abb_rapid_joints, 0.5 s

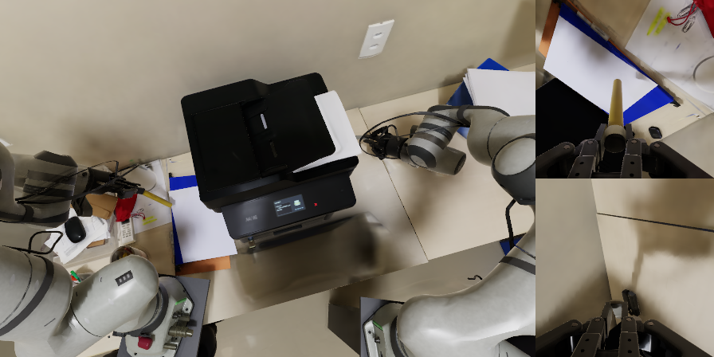R joints -28 59 24 -103 95 151 -48, 661 -294 112, 53 61 -59, -64 -17 -75, 15. L joints 42 12 -2 -149 -48 138 -67, 336 503 236, 18 -49 -85, 56 76 -32, 25. Camera 75 -13 1127, 35 9 -93, 11 -99 -5
T_ROB_R: MoveAbsJ [-28.5,59.4,24.0,-102.6,94.5,150.7,-47.6], vmax, fine, tool0;
T_ROB_R: g_MoveTo 15.3;
T_ROB_L: MoveAbsJ [41.8,12.1,-1.8,-148.7,-47.5,137.9,-66.8], vmax, fine, tool0;
T_ROB_L: g_MoveTo 25.3;

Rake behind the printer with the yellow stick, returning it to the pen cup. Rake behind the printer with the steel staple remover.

T_ROB_R: MoveAbsJ [-36.6,57.9,26.3,-112.9,108.4,150.3,-34.4], vmax, fine, tool0;
T_ROB_R: g_MoveTo 0.1;
T_ROB_L: MoveAbsJ [45.4,-3.5,4.8,-158.4,-22.3,133.6,-56.3], vmax, fine, tool0;
T_ROB_L: g_MoveTo 0.4;
